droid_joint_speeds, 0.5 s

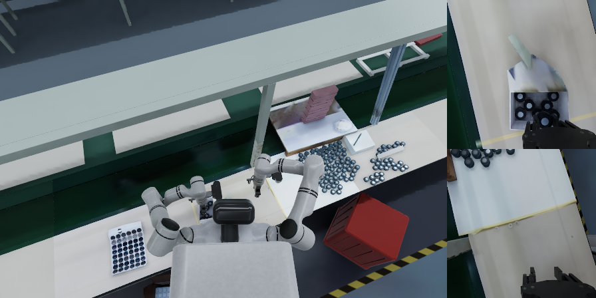R joints 78 68 -153 -96 -84 -70 -26, 296 -144 137, 0 1 -100, -100 -9 0, 42. L joints -44 -100 123 112 125 108 -174, 224 135 83, 0 0 -100, -99 -14 0, 30. Camera -190 3 1409, 51 2 -86, -1 -100 -2

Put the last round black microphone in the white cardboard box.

[0.00, 0.00, 0.00, 0.00, 0.00, 0.00, 0.00, 0.33, 0.03, -0.22, 0.26, -0.37, 0.27, -0.31, 0.07, 0.63]
